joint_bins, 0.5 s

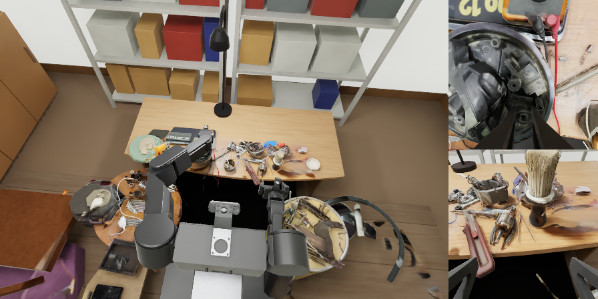R joints 5 4 -2 -105 -6 -1 32, 436 -230 78, 92 0 -39, -1 -100 -3, 99. L joints 65 -13 -76 52 72 45 -72, 598 139 81, 12 5 -99, 12 -99 -4, 17. Camera -190 -6 1283, 56 3 -83, 9 -100 2

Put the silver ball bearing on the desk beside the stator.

128 128 128 128 128 128 128 252 144 120 107 144 141 89 124 33
